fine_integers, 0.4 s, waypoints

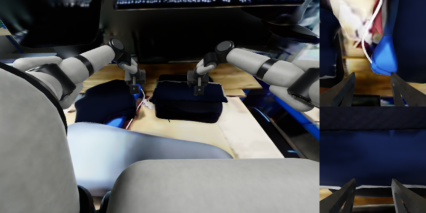R 612 -142 144, 31 -4 -95, 12 99 -1, 49. L 621 180 148, 31 1 -95, -5 100 0, 49. Base. Camera 62 58 571, 68 0 -73, -1 -100 -1
61197,-14164,14448,1690,28204,-375,4887,62126,18012,14785,-752,28247,71,4919,0,0,0

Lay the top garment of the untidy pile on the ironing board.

61212,-14153,14476,1666,28198,-364,4974,62128,18006,14787,-749,28243,58,4928,186,1758,404
